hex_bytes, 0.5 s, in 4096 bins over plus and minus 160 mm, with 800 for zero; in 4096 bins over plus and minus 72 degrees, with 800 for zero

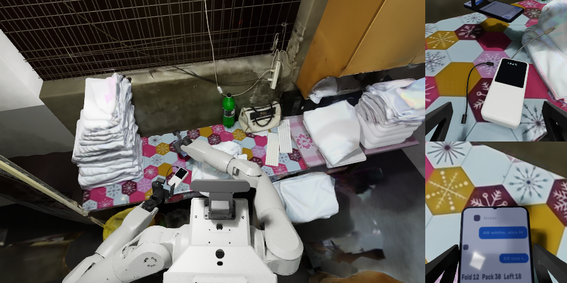R -237 1315 836, -36 78 51, 81 -1 58, 72. L -293 1309 554, 28 43 86, 95 0 -31, 89. Camera 1425, -1 84 55, 100 1 0

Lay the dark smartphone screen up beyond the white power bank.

6C9780A008077FF7F5540800800800800800800002
